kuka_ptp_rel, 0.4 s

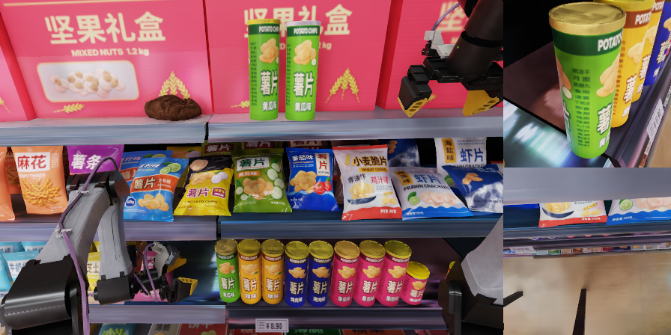R joints -13 76 97 -84 -5 -10, 270 -330 318, 47 -2 -88, -3 -100 0, 93. L joints 15 172 56 77 68 36, 366 219 -166, 53 -82 -23, -84 -54 0, 92. Camera -238 -4 427, 92 4 -40, 3 -100 -3

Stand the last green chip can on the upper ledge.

L: PTP_REL {A1 -6.41, A2 2.62, A3 8.81, A4 -0.28, A5 -2.22, A6 -6.05}
L: GRIP(92.5)
